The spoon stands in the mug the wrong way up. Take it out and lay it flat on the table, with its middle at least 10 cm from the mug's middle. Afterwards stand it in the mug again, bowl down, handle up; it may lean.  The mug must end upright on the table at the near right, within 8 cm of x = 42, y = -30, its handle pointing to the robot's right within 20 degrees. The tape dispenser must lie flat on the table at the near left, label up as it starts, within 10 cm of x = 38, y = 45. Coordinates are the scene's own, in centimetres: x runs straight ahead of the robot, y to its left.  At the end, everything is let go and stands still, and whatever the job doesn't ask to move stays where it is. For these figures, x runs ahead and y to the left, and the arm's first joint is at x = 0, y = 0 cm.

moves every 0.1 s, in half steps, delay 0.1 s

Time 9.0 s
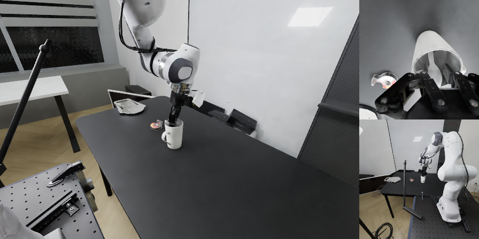C529 R492605419479598503477498403034e460468335

R496512504
R496508504
R493508504
R494508503
R493510502
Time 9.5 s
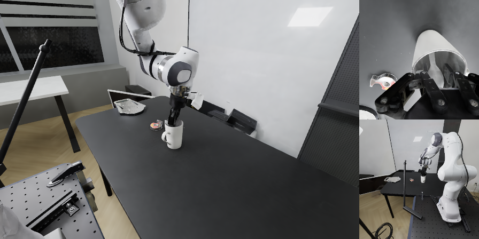C529 R491607419478598504477499403034e460469336

R494508500
R497506500
R497504500
hold
hold
hold
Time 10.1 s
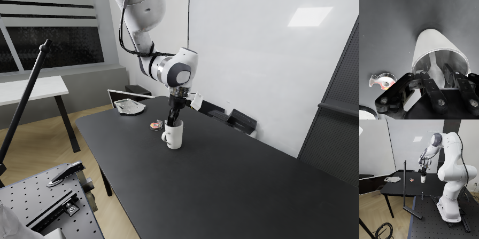C529 R491608419478598504477499403034e460469336

hold
hold
hold
hold
R500498500499500499466
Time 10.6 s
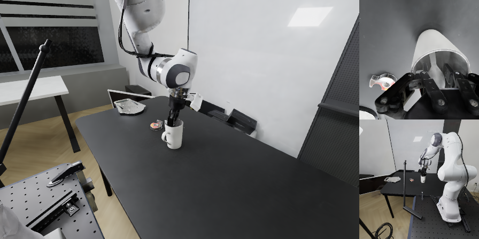C529 R491608419479598505477500403034e460469336

R500498500499500499466
R500498500499500499470
R501498499499500499472
R503498497499502499472
R500500500500500500472
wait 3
R500494500
R501488499
R503472497
R503456497497500500490
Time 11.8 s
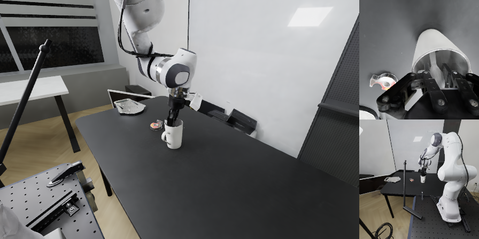C529 R490608420480598505477500403029e460469336

R497430494
R490408493
R479380494
R469360493
R463358490499500501490
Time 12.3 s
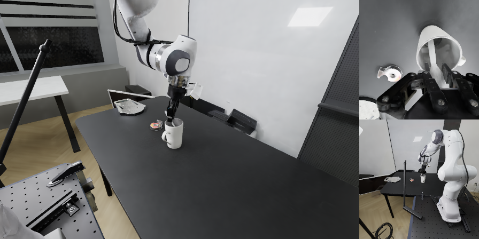C529 R490595422480598506477501403029e456463333

R464362486
R471392481
R480422481
R487458482
R490484485
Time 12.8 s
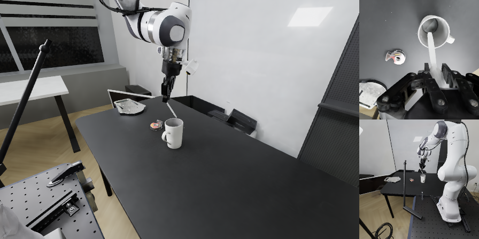C529 R486573422481598506477502403029e449452325

R493498488
R494500489
R494498492
R496496493
R497496494
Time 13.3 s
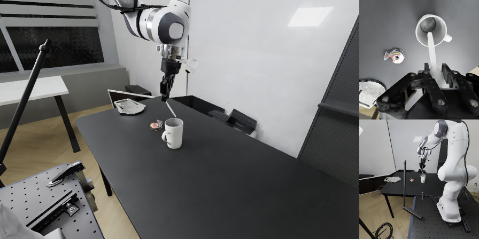C529 R485572421481598506477501403029e449451324

R498496496
R501496499
R500496500
hold
hold
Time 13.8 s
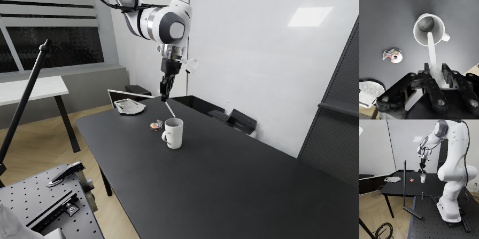C529 R485572420480598505477500403029e449451324

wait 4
R510506490498502496490
R518512478498504490490
R539526446492508476490
R558540417490512464490
R577556386487516449490
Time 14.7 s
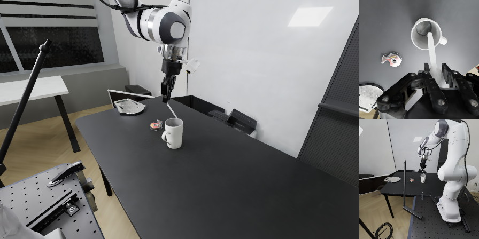C529 R486572418482598504475499403029e449451323

R582562366485518440490
R582570357482518437490
R576574360482518437490
R567588373482518440490
R560602386481518441490
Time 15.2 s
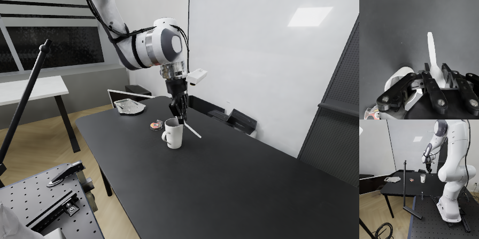C529 R506586391522597488461497408029e445449323

R556624402480518443490
R555642415477518443490
R554648430477514448490
R556648443479512453490
R551630466482506464490
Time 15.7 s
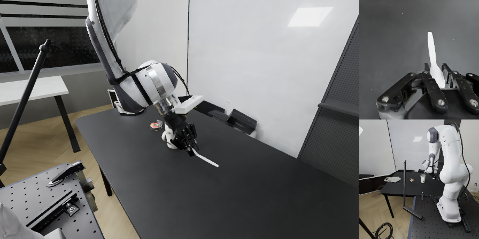C529 R515605371548582469449498414029e443457335

R548610481486504471490
R538578500491498480490
R529552510495496487490
R522532515497494492490
R516520515498494493490
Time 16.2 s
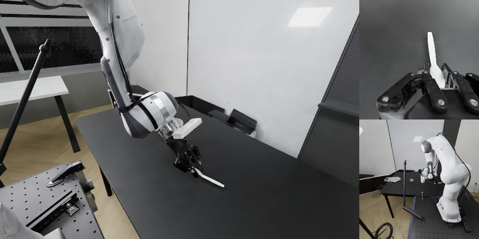C529 R520624364558571459443499418029e443476350

R512516511498494496490
R509518508498494496490
R507516507498494496490
R507512507498494496490
R506510508500494497516
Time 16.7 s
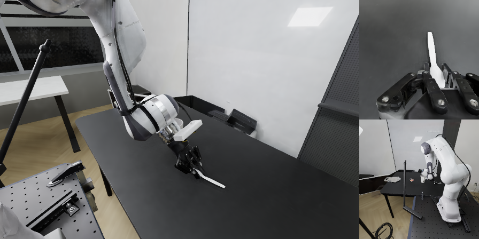C529 R521627364559570459443500418029e443479351

R504508507500494497516
R504506507500494497516
R504506507499494499507
R503508506
R503506506
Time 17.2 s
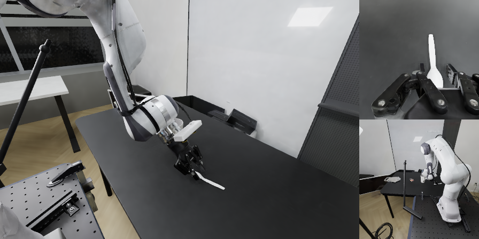C529 R522627365560569460444500417045e443479352

R503506503
hold
hold
hold
hold
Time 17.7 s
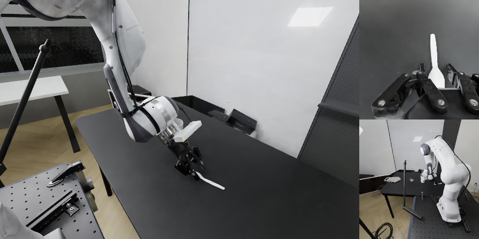C529 R522628365561569460445500416044e443481352

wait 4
R499490499
R499480499500504500500
R501468496501520501500
R501454493501536501500
R504450487503566506500
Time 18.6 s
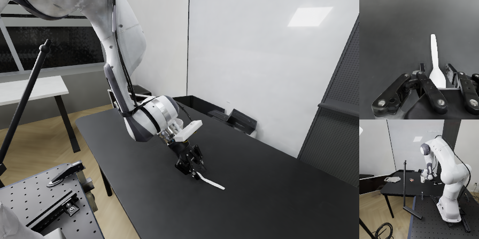C529 R523627365560569459442501418044e444480352

R504454484503588508500
R504466484506608514500
R504478484508618515500
R504490487510624515500
R504502490512626514500
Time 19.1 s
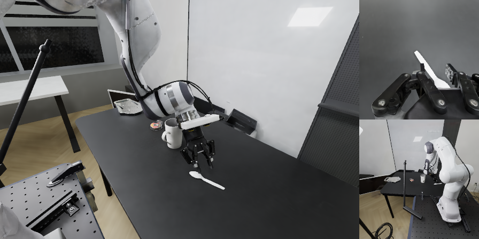C529 R526618361526572436406505467044e454480347

R501512496510628510500
R496514502510630507500
R495518509511630505488
R493518513513630504488
R495516514511630502492
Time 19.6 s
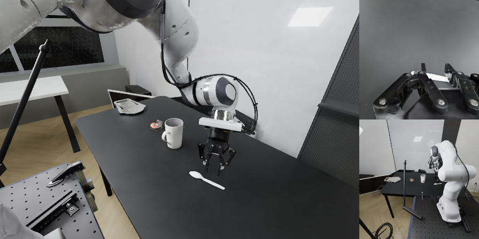C529 R529618357474578443412504547036e471489340

R493514516511630502500
R495512517510630501500
R494510519508630500500
R495510520507632498500
R492506517506632497500
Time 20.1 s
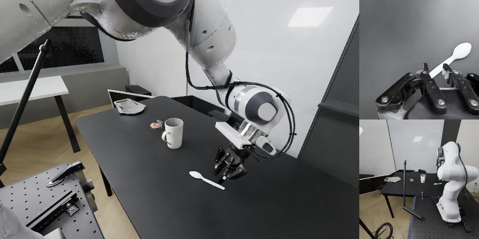C529 R534622355446583485476503597032e482491329

R486496515506622497500
R482488513504610498500
R476480516503584500500
R472476518504562501500
R471474522504538501500
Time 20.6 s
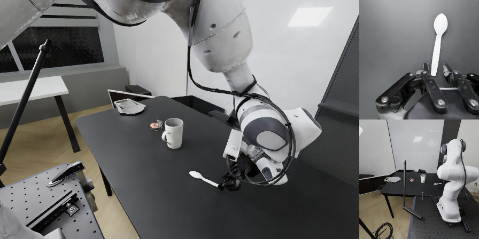C529 R538626354453586521544502590032e485485321

R471476522506522503500
R474478522507512504500
R477480522507508504500
R478482521507508504500
R481484520507506504500
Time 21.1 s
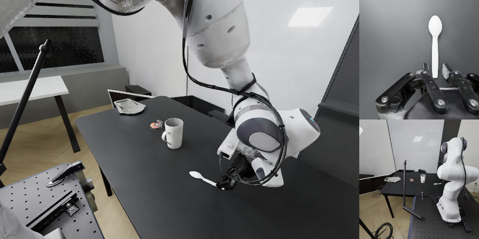C529 R536625354456586526553502585032e483481320

R485484516506504503500
R490488510
R496492504
hold
hold
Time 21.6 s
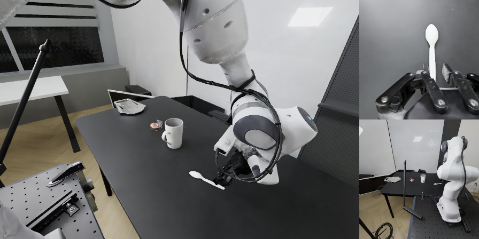C529 R534623357456585529555500583032e483479320

R501504499
R501504499
R501504501
R501504501
R501504501
R503504500
R501504499
R501504499
R501504499
R501504499
R501504499
R501504499
R501504499
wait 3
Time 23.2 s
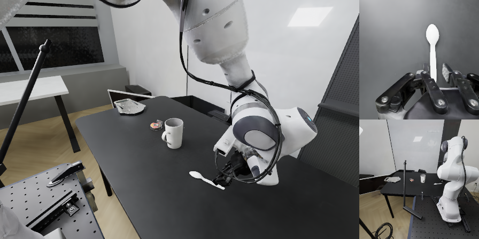C529 R534623357456585529555500583032e483479320

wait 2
R503506503
R503512503
R503516503
R500520503
R502520504
R500518506
R500518506
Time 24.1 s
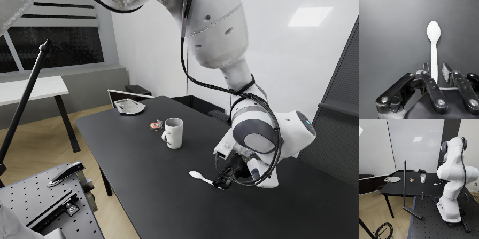C529 R534626356456585528555501584032e483481320

R502520507
R502516507
R502516507
R502518507
R502512507
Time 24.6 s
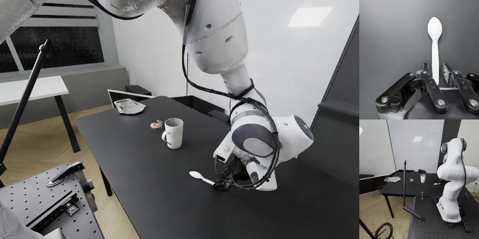C529 R534629356456585528555501584032e484483321

R500514506
R500500500500500500500
hold
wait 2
R500500500500500500468
R500500500500500500468
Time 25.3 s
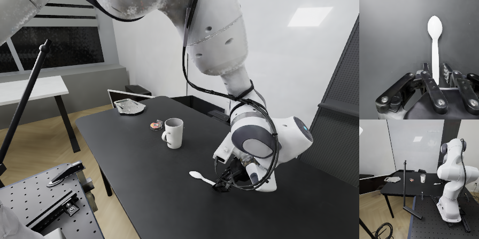C529 R534630356456585528555501584030e484484321

R499500499500500500472
R499502499500500500483
R497502497500500500490
R497502497500500500490
R497502497500500500490
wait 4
R499492499
R499484499
R493454507496500496490
R488426516493500490490
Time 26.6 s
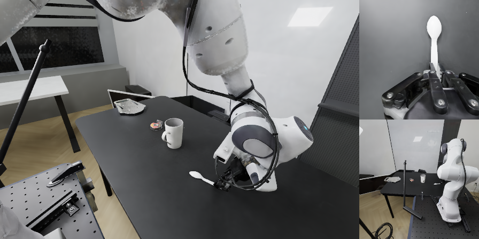C529 R534630356456585528555501584011e483483321

R473384538484500476490
R461352556475500468490
R442326574468502459490
R428316583465502453490
R421314582463504449490
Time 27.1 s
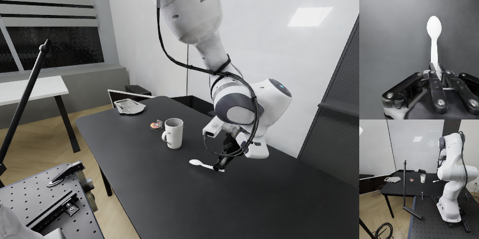C529 R533613366472594518554500584011e471469325

R419318575464504447490
R423326570467506447490
R427332569467506447490
R430350577470508447490
R431368586470508447490
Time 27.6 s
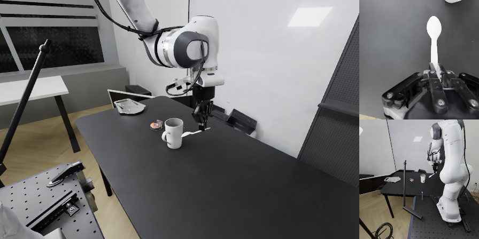C529 R522585382503600496552502585011e443451326

R423400600467508447490
R424422613466508446490
R436442618467508447490
R450456620469508449490
R476468596475508457490
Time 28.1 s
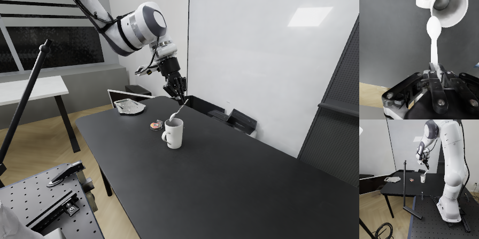C529 R503568404536590477552502586011e426449330

R494474577480508462490
R511476546488508472490
R518472525492508482490
R519468512495508487490
R514466505498506490490
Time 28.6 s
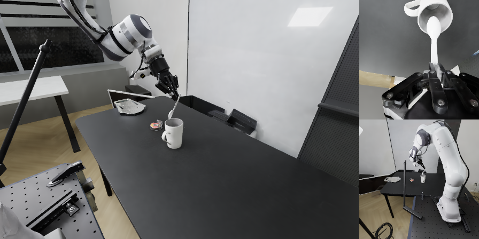C529 R499569415548581468553502585011e419458341

R510466504500506492490
R507470504500506492490
R504474504498504493490
R500482503
R499492501
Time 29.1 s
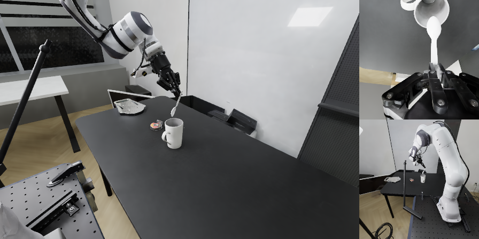C529 R501565415550580466555501584011e419459341

hold
hold
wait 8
R497510500
R499520501
R497548503
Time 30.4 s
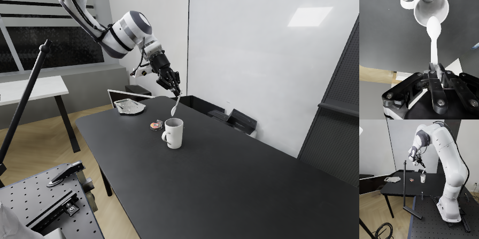C529 R501565415551579466555501583011e418459342

R496574504
R495604509501500499490
R492626512
R493632513
R495630514
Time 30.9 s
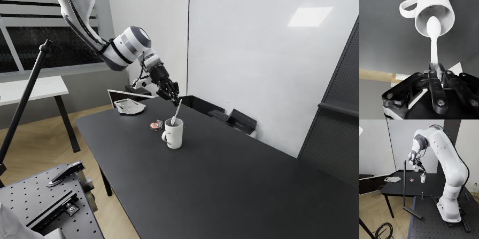C529 R500578415554577464554501584011e417465347

R496610516
R496592519504502504490
R496566521504504504490
R496548521506504505490
R495536520506504505490
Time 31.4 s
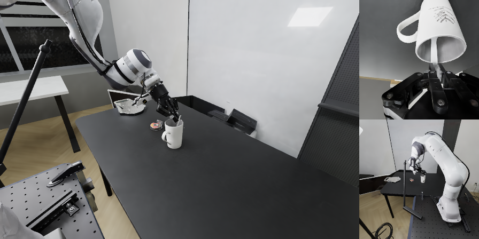C529 R499594414555575464554501584011e417474353

R496530516507502507490
R495530511507502507490
R495532509507504507490
R495528509506504508490
R495524509506504508490
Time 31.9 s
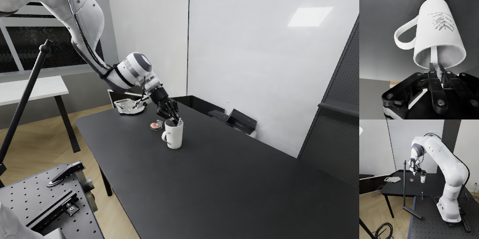C529 R499598415556575464554501584011e417477354

R493518510506502508518
R495516511507502507518
R495516511507502507517
R493516510506504508507
R496512507504504507500
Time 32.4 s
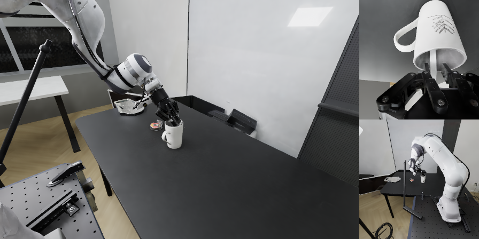C529 R499600415555576464554500584029e417477355

R497508506
R500504506
hold
hold
hold
